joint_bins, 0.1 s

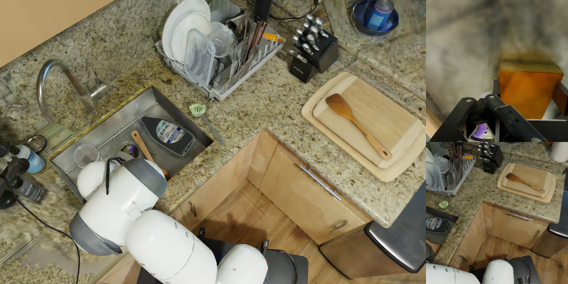R joints 65 45 -8 -124 10 185 18, 359 478 -138, 24 19 -95, -51 86 4, 64. Camera 1 32 1081, 44 8 -90, 18 -98 0

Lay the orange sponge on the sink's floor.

128 128 128 128 128 128 128 184
